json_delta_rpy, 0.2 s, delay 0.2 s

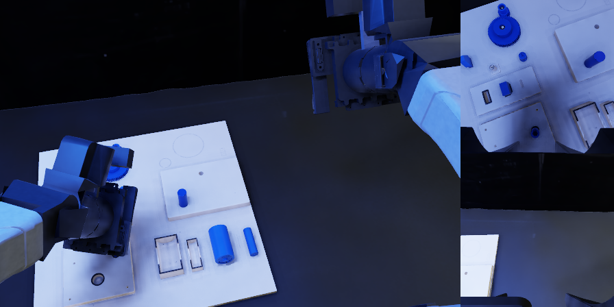R 337 -247 228, 74 2 -68, 2 -100 0, 74. L 242 133 70, 48 -15 -87, -31 -95 0, 44. Camera -122 5 725, 61 -11 -78, -18 -98 0

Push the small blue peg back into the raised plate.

{"left": {"position": {"x": -0.2, "y": 3.3, "z": -8.8}, "rotation": {"roll": -0.1, "pitch": -0.3, "yaw": -0.6}}}
